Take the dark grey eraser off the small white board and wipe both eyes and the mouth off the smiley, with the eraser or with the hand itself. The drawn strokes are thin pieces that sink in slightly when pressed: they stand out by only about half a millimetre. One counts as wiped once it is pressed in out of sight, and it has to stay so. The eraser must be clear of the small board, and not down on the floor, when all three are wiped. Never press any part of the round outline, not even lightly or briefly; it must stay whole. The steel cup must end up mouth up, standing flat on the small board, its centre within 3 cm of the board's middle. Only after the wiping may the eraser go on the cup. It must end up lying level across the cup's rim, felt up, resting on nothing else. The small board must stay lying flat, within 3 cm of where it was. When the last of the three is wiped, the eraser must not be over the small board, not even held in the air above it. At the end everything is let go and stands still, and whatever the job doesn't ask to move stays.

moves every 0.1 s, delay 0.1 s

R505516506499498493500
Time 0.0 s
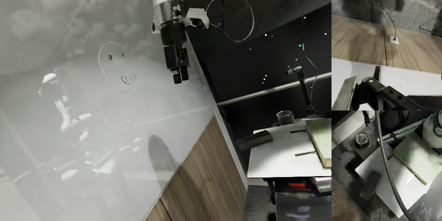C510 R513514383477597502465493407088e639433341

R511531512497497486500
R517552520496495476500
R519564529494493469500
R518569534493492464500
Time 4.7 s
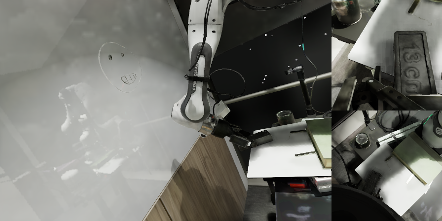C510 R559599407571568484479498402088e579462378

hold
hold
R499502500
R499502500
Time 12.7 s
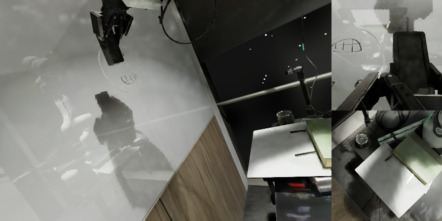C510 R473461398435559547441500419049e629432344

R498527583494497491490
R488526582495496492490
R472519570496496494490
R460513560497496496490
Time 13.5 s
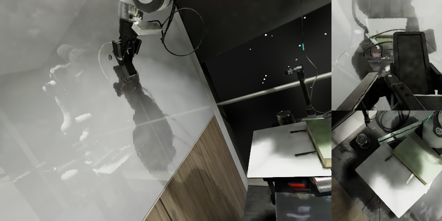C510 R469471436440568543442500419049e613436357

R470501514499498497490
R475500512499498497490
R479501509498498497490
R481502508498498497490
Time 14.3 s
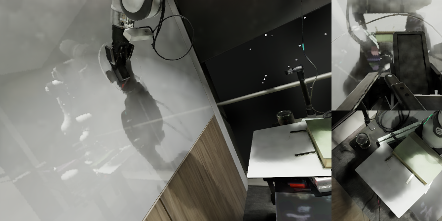C510 R460471442441568543442500419049e604439362

R500503515499498498490
R504503521499498498490
R509503529499498498490
R514503535
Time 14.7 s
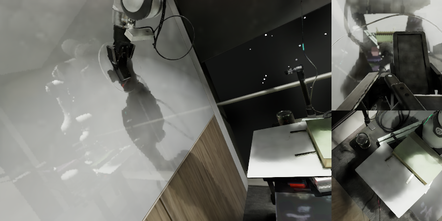C510 R462471444441569542442500418049e604439362

R517503540
R518503542
R516503538
R512503533
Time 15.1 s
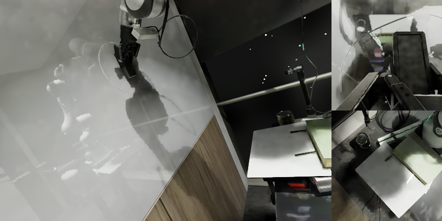C510 R467471452441569541442499418049e605439364

R506503523
R501503516
R498503511
R496503509
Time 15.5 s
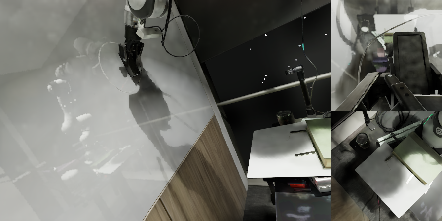C510 R471471457441570541442500418049e606439365

R496503509
R496503509
R496503509
R496503509
R508508497499496498490
R521513485498494498490
R527531470494486495490
R529545455491479493490
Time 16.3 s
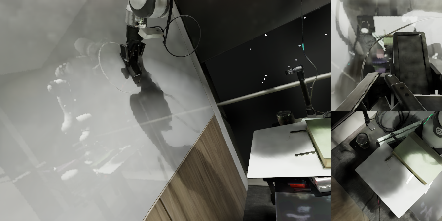C510 R473473457441571539444500417049e608439364

R525557447489473491490
R520565443489469490490
R516568443490466490490
R513569444490464491490
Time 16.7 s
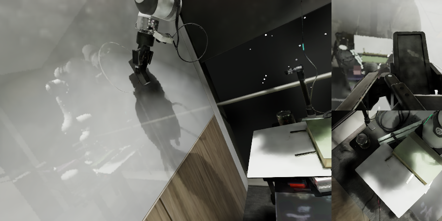C510 R479489445440578518465494406049e612436361

R513568443492463492490
R512567444493462494490
R513566443494462495490
R515566442494462497490
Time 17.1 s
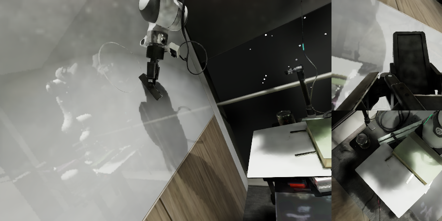C510 R484510429447584491498489401049e612437362

R518564441495463499490
R521561439495463500490
R525558437495464502490
R528555436495465504490
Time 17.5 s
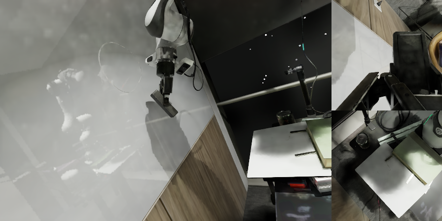C510 R491530413458586471533485407049e610437363

R532552435495466505490
R535550434495467506490
R538547433495468507490
R540544432495469509490
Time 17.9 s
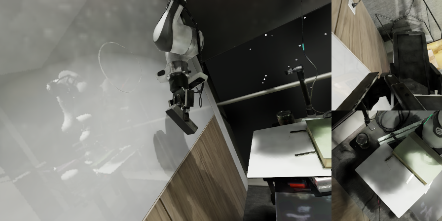C510 R501548395468584456562483423049e609438363

R542541432494470510490
R544539431494471510490
R546536431494472511490
R546534430493473511490
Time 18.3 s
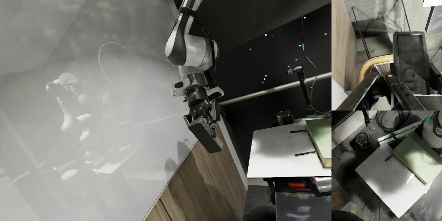C510 R514564376478580445583485446049e609438362

R547534431493474511490
R546535431493474512490
R542536436494476512490
R538539441494478511490
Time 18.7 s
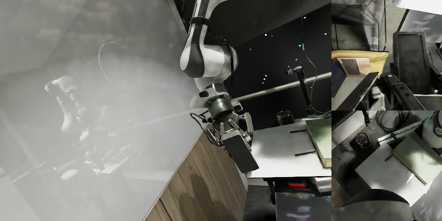C510 R530576357489575435595489471049e608438361

R529541451496483510490
R522542459496486509490
R512540471497490507490
R505537480497493506490
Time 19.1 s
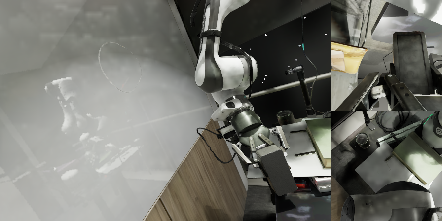C510 R542588343495572431599496489049e603440362

R497531488498496505490
R493526492498498504490
R489520494499499503490
R487516495499500503490
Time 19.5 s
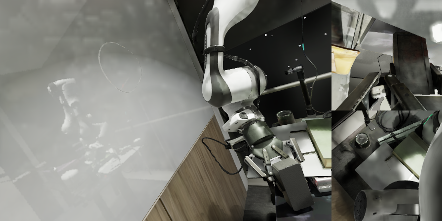C510 R545597340497571430600497493049e597444367

R486512495499500503490e488512515
R486510495499500503490e490511515
R487507496498500503490
R489505498498500503490
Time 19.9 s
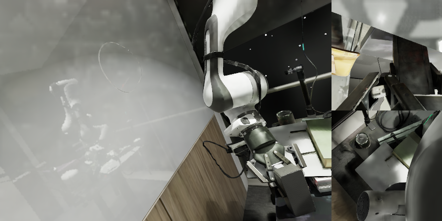C510 R544600339497571430600498493049e594446369

R490505499
R490505499
R490505499
R490505499
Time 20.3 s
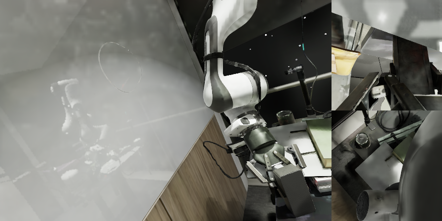C510 R544600339496571429600498493049e594446370

R491505499
R492505499
R493505499
R493505499
R493505499499500501539
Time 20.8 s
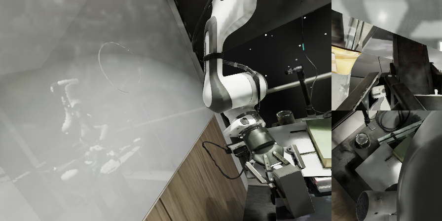C510 R544600339496571429600499494049e594447370

R493504499499500501539
R493504499499500501539
R493503499499500501532
R495486507501501501522
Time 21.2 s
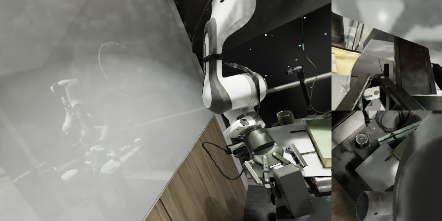C510 R543601339496570429600499493070e594447371

R498468516502501501513e530480486
R505451536509505499500e552465467
R512437553515508496500
R524439565523512492500
